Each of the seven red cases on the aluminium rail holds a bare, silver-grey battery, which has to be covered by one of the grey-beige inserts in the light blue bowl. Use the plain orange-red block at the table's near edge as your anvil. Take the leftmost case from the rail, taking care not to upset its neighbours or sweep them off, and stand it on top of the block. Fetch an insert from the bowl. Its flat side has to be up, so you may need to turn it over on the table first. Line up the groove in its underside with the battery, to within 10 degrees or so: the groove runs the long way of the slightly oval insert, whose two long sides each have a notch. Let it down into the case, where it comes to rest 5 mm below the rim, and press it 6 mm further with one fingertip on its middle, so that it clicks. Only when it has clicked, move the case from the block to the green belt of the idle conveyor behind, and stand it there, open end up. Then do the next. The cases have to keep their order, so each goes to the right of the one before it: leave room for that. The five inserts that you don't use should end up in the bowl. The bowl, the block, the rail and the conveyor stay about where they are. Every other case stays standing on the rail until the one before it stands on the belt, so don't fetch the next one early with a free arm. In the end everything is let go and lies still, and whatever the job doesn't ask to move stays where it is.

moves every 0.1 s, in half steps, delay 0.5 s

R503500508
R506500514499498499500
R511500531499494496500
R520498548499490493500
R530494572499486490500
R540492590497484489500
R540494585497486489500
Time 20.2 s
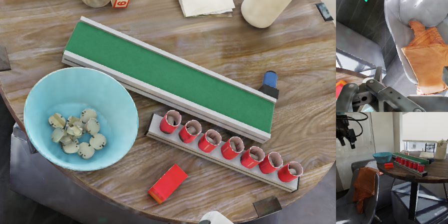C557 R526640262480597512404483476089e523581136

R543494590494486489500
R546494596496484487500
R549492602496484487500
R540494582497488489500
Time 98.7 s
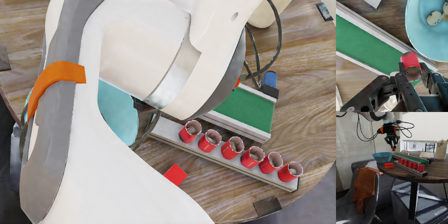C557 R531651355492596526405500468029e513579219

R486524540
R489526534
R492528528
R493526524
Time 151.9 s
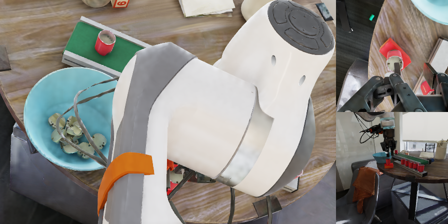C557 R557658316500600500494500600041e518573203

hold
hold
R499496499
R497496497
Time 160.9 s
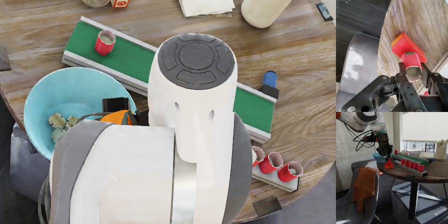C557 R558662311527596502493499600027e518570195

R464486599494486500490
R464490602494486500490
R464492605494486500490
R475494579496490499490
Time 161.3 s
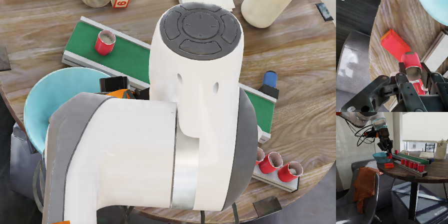C557 R554655318526596506487498599027e517571198

R475498579496490499490
R472498582496490501490
R469498588496488501490
R467502596496488501490
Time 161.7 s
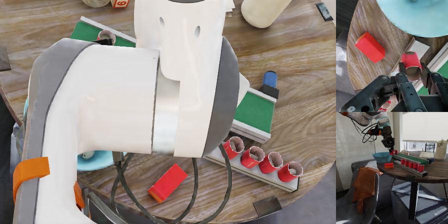C557 R549652331525597507480498598027e514574208

R468508601497488500490
R478510582497490500490
R482514575496492501490
R485514567497494503490
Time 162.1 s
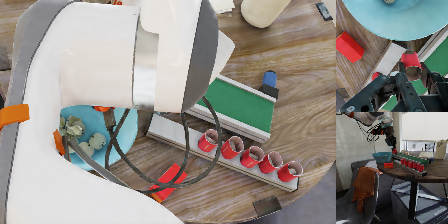C557 R545652342525596508475499597027e511579218

R490510552497496503490
R492514548
R492516542497496503490
R493516535
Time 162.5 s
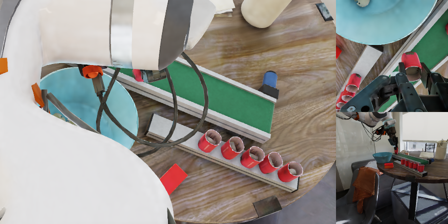C557 R540653353526596509470500595027e509585227

R494520528
R497520523
R499520516
R500520511
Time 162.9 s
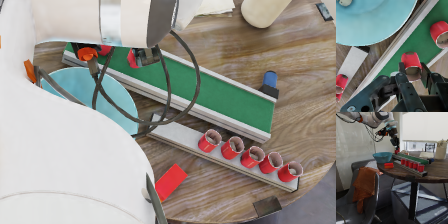C557 R538654360526596509469500595027e508590233

R500520508
R500516508
R500514508
R500516508
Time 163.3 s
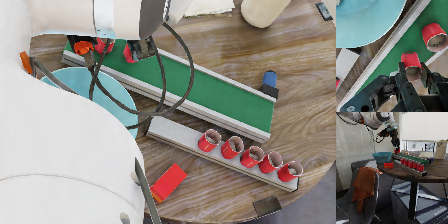C557 R537657362527596509468500595027e507592236

R500512508
R500512508
R500508508
R500508508
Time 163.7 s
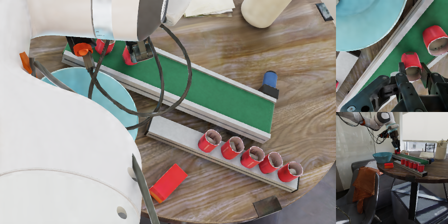C557 R537659362527596508468501595027e507593237

R499508510503498506490
R499508510503498506490
R500506508
R501504504
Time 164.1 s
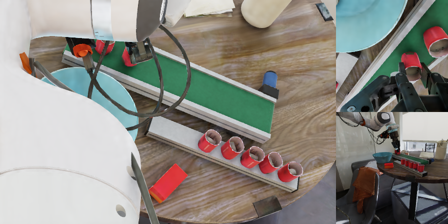C557 R537659362527596507468502595027e507594237

hold
hold
hold
hold
hold
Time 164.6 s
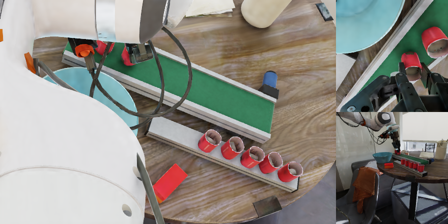C557 R537660363525597508467500595027e508594238

hold
hold
R501504499
R501508499
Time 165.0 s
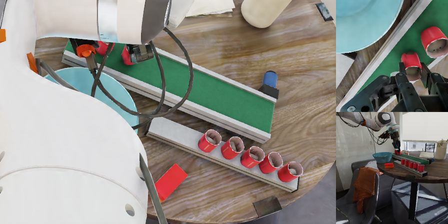C557 R537660364524597509467500594027e508594238

R501508499500502500519
R501506499500502500519
R501504499500502500519
R501502499500502500512
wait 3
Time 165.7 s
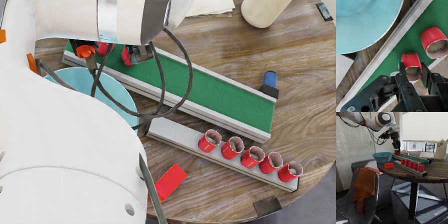C557 R537661364524597509467500594034e508594238

hold
hold
hold
hold
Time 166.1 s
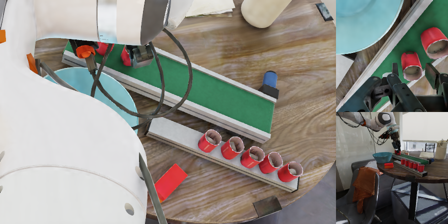C557 R537661364524597508467500595046e508594238

hold
R497492500
R494486500
R490470499
R487454496
R486444492
R489440483
R506442469494500506508
R522446455492500509508
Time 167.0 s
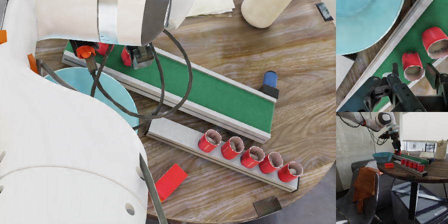C557 R537661364524597509468500595046e508594238

R545456440490498513506
R562464432490496516500
R559474432490496516500
R560484425490496516500
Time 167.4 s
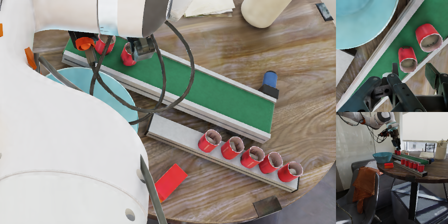C557 R536654364524597510468498595048e509593237

R556492421490494516500
R556496418490494516500
R558498416492494517500
R559500415492494517500
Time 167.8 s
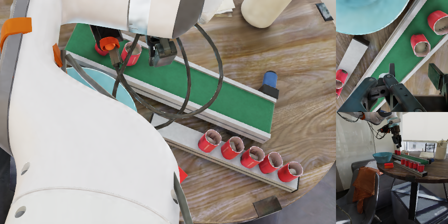C557 R545649358518598507470498595055e512590234

R549500422493494516500
R548506423493494516500
R545508426492492514500
R528506440494492511500
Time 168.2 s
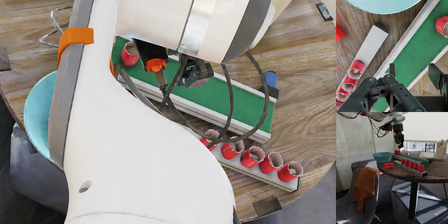C557 R556649349512599505470499595055e516586229

R525508446496492510500
R520510452494494509500
R513506462496494507500
R513508465497494506500
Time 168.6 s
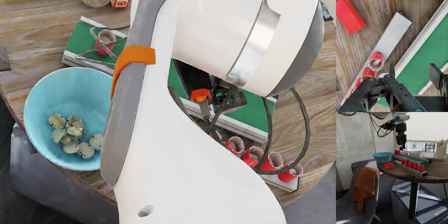C557 R566651340506600503470499596055e520584226

R511508469499494504500
R507506473499494504500
R506506477500494503500
R504508482500494503500
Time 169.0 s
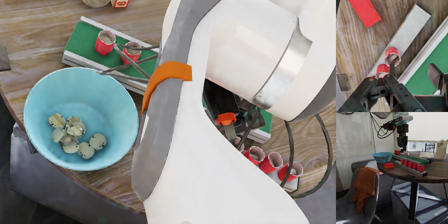C557 R572653335502600501470500595055e522582223

R501506484501494501500
R499508487501494501500
R497508489501494501500
R497508489501494501500
